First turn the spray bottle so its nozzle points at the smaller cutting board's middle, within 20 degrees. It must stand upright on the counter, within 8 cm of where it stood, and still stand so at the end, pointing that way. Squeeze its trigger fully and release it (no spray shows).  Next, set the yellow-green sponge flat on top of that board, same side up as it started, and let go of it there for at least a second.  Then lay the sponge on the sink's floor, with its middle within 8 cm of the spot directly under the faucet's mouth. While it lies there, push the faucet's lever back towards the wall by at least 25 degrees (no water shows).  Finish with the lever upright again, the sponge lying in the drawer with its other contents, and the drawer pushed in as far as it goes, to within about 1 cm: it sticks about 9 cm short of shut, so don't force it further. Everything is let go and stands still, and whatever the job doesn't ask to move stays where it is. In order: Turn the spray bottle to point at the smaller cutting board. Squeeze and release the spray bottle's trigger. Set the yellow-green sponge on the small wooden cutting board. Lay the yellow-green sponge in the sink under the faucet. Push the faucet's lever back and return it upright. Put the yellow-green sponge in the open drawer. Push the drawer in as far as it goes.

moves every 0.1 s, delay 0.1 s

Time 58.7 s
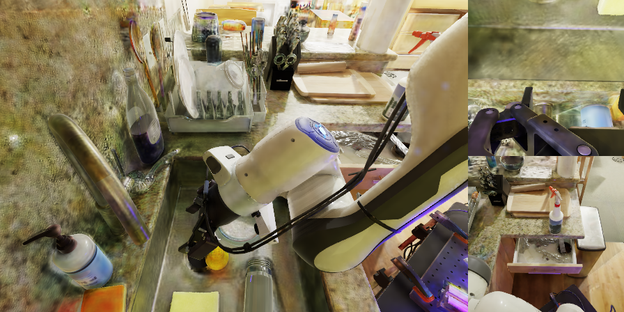C543 R477617311439579501499500400088e605503305

R510518487501501492500
R508519485500501493500
R506520486500500493500
R504522488500500493500
R502523488500500493500
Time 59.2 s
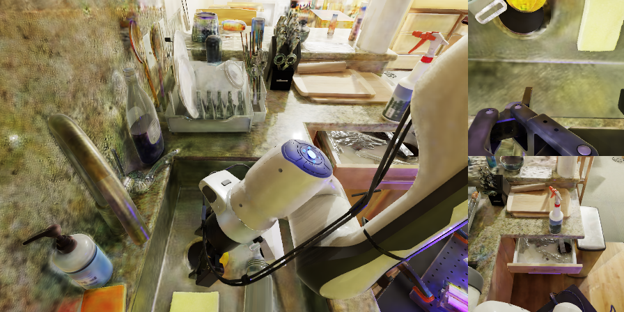C543 R482626304450586500500500400088e603504300

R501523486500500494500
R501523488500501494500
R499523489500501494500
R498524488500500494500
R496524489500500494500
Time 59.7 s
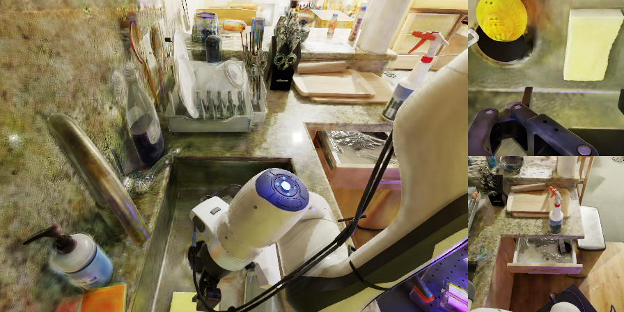C543 R484640296462592500500500400088e597510295

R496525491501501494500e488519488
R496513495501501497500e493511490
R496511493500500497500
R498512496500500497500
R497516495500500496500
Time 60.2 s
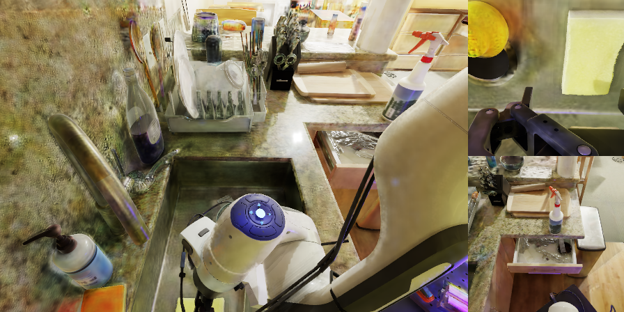C543 R484649291470595501500500400088e593517292

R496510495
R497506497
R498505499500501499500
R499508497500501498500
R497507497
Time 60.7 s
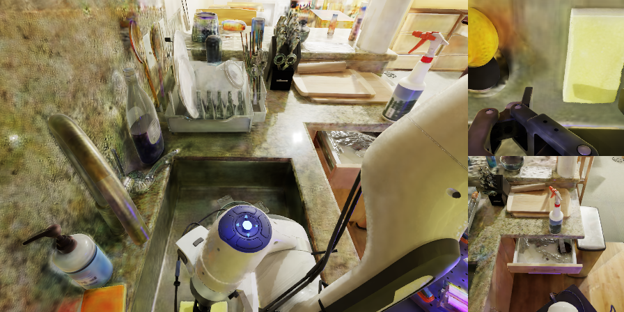C543 R483654289473596500500500400088e591521291

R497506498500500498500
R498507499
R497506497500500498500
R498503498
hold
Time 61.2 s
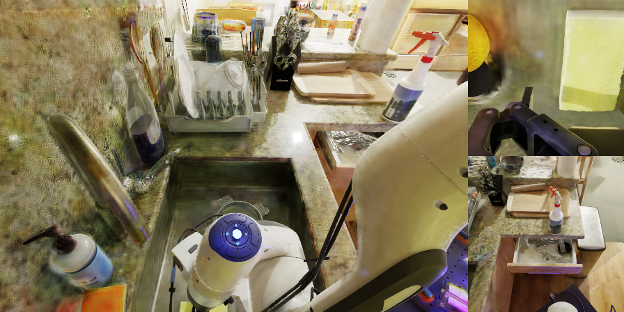C543 R483658288476597500500500400088e589525290

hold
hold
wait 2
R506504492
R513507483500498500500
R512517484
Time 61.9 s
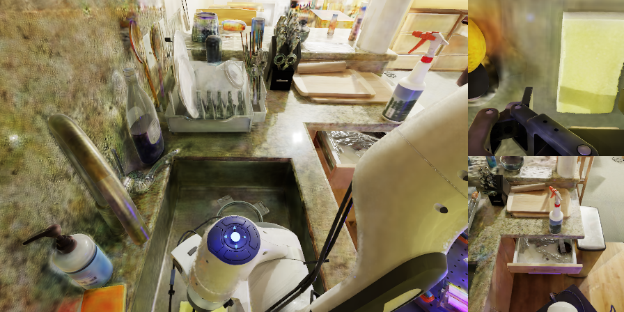C543 R484659286477597500500500400088e589525290

R507522494
R500516502501500501460
R498505501500500501460
R499496499500500500460
R500497500500500500460
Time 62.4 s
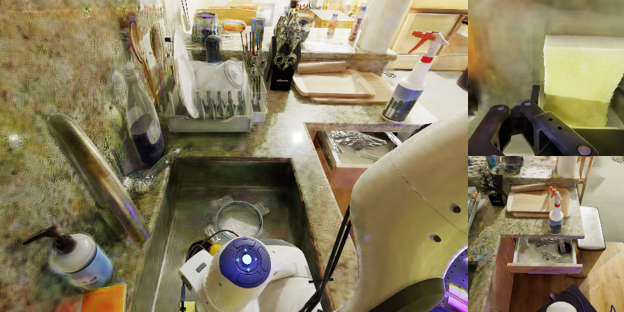C543 R486666283476597500501500400071e588528288

R501500499500500500460
R501501500500500500460
R500501500500500500460
R500500500500500500460
hold
